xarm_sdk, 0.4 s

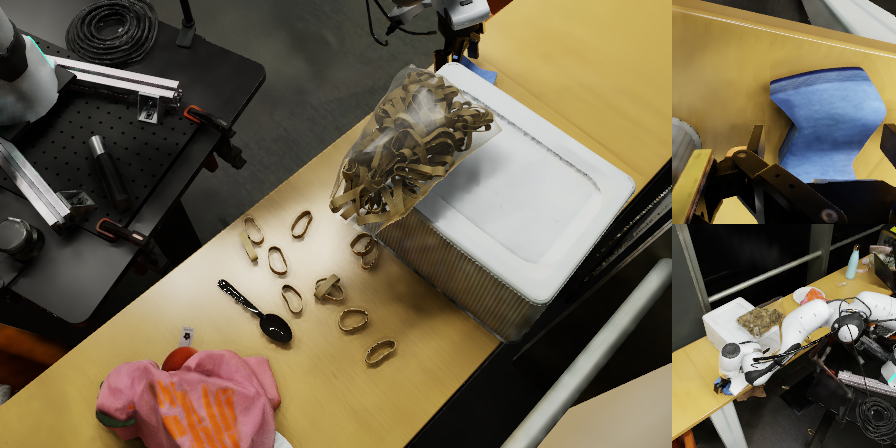R 667 489 15, 28 1 -96, 6 100 2, 89. Camera 821 -320 900, -21 40 -89, 87 49 1
arm.set_servo_cartesian([667.1, 488.6, 14.6, 178.6, 16.1, 176.0])
arm.set_gripper_position(850)

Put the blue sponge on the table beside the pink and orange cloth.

arm.set_servo_cartesian([668.7, 490.3, 11.7, 178.0, 16.1, 175.8])
